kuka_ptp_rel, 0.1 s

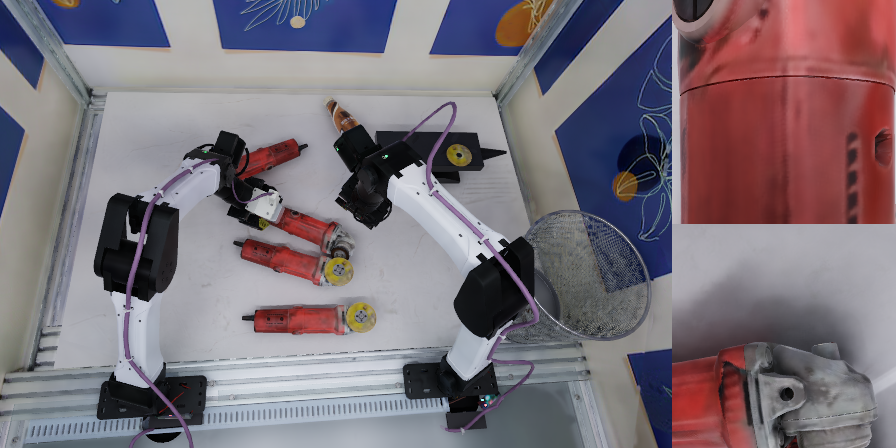R joints 30 109 96 -69 1 71, 342 -110 143, 13 7 -99, -64 -76 -14, 39. L joints -17 128 91 -45 36 100, 396 80 31, -6 -58 -81, -88 41 -23, 49. Camera -18 23 925, 39 -10 -91, -6 -99 9

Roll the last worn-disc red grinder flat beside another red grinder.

R: GRIP(39.9)
L: PTP_REL {A1 -0.06, A2 1.52, A3 2.90, A4 -3.08, A5 -0.13, A6 0.03}
L: GRIP(7.6)
